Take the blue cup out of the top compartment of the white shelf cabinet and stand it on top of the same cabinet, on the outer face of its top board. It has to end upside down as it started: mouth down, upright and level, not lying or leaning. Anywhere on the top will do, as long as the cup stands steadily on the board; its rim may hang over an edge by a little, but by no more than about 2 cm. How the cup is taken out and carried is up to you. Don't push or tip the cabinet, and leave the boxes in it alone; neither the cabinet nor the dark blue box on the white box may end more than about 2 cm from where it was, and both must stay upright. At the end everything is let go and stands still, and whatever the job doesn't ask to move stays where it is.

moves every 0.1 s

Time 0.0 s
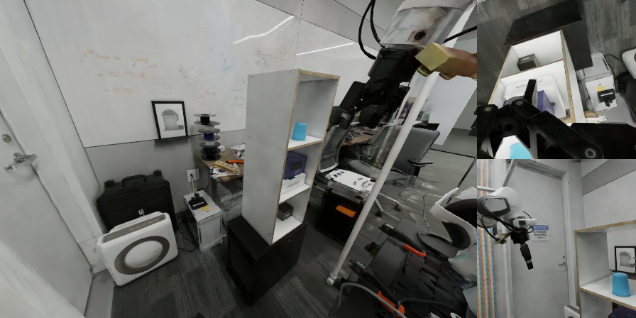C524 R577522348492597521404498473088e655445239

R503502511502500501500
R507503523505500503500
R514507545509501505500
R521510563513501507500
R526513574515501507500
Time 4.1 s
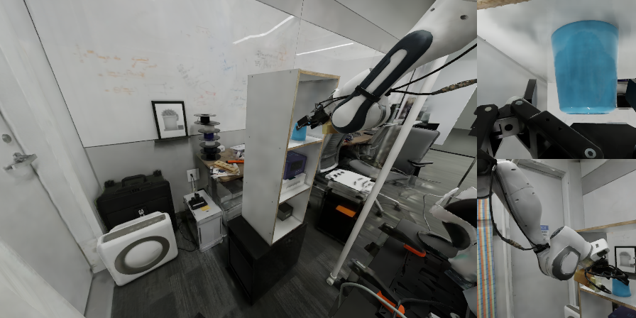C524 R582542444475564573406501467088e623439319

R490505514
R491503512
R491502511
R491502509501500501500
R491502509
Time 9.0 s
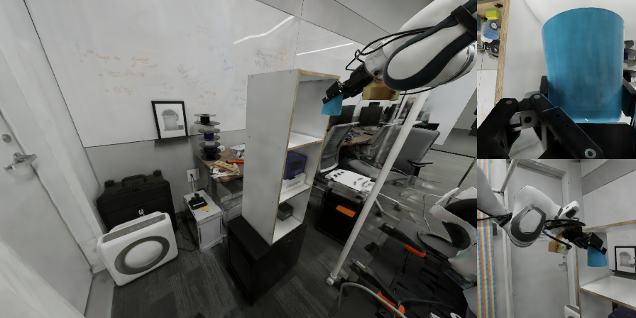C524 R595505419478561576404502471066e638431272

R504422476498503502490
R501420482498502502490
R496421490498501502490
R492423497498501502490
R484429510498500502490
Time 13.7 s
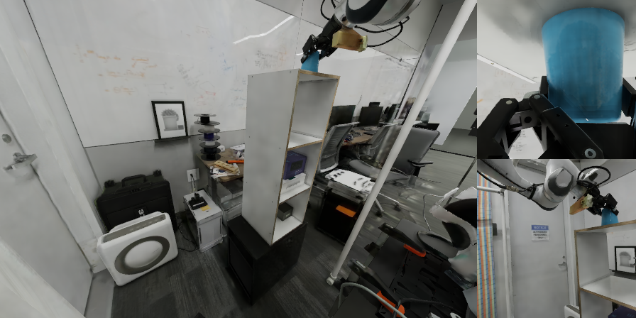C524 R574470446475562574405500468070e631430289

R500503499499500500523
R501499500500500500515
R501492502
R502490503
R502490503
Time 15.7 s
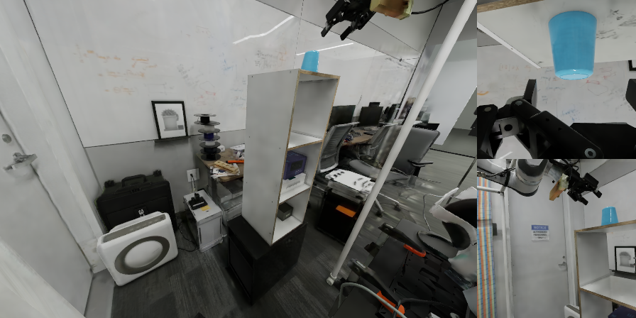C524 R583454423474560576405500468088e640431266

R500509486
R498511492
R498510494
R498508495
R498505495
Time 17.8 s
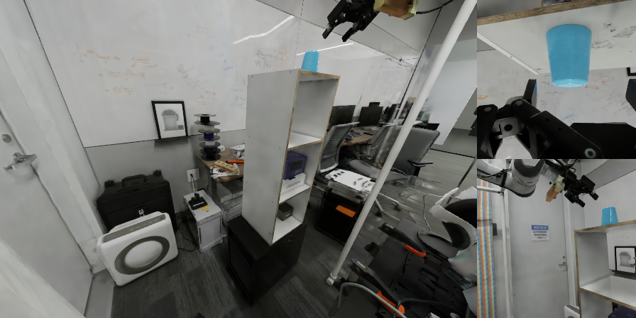C524 R583456420475562574405500468088e641432264

hold
hold
hold
hold
hold
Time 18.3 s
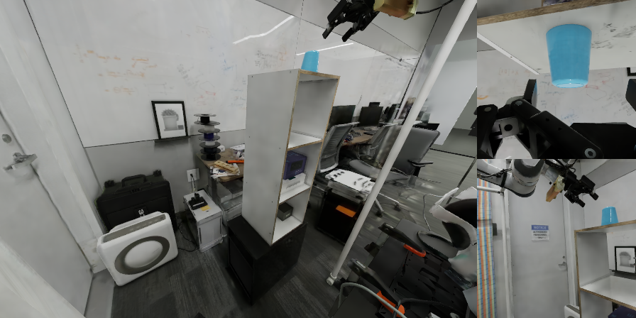C524 R583456420475562574405500468088e641432264

done
